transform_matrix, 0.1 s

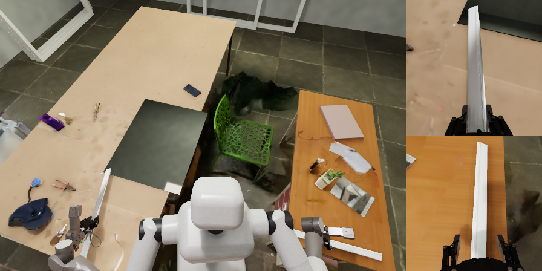R -31 -619 31, -17 -63 -76, -96 27 -1, 63. L 133 608 110, 68 -2 -74, -3 -100 0, 31. Camera -151 45 1288, 54 -3 -84, -6 -100 -1
right matrix: -0.207 -0.964 -0.168 -0.031 -0.734 0.266 -0.625 -0.619 0.647 -0.006 -0.762 0.031; gripper: 0.063
left matrix: 0.736 -0.027 0.676 0.133 -0.017 -1.000 -0.021 0.608 0.677 0.004 -0.736 0.110; gripper: 0.031

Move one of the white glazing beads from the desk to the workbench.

right matrix: -0.214 -0.961 -0.178 -0.031 -0.735 0.278 -0.618 -0.617 0.643 -0.002 -0.766 0.026; gripper: 0.062
left matrix: 0.733 -0.035 0.679 0.130 -0.023 -0.999 -0.026 0.609 0.680 0.003 -0.733 0.105; gripper: 0.000
